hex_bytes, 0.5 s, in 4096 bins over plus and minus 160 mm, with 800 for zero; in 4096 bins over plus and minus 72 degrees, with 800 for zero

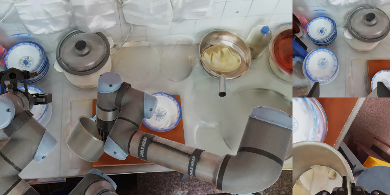R -148 1298 336, -12 90 -41, 51 -30 -80, 7. L -368 1081 437, -5 87 48, 100 2 7, 88. Camera 1519, 0 93 37, 100 0 0

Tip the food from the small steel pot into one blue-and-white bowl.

8047F87F47FC803803FF2800800800800800800000
